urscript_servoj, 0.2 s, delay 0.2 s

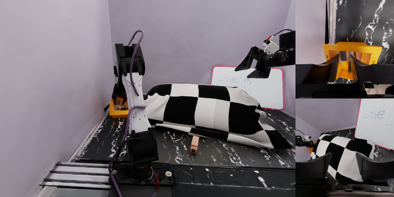R joints 13 74 61 -4 -9 23, 403 -175 272, 88 35 -31, 21 -89 -40, 86. L joints 19 127 103 -37 -7 16, 472 500 49, 40 27 -88, 15 -96 -23, 37. Camera -330 279 406, 93 5 -37, 5 -100 1
servoj([0.2185, 1.3000, 1.0596, -0.0742, -0.1621, 0.4097]) # right
rq_move(0) # right
servoj([0.3268, 2.2238, 1.7947, -0.6545, -0.1215, 0.2714]) # left
rq_move(146) # left

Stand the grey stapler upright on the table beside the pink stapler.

servoj([0.3285, 2.2242, 1.7953, -0.6566, -0.1242, 0.2947]) # left
rq_move(144) # left
